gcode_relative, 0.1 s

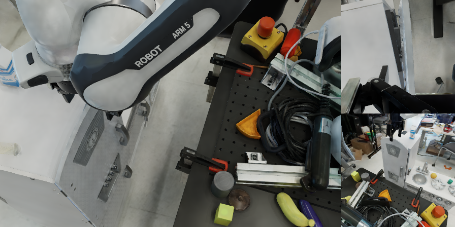R 546 169 64, -1 0 -100, -100 7 1, 88. Camera 278 452 780, 15 -41 -90, -94 -34 0

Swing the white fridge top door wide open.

G91 G1 X-0.1 Y0.1 Z-3.3 A0.0 B0.1 C-0.2 S88.0
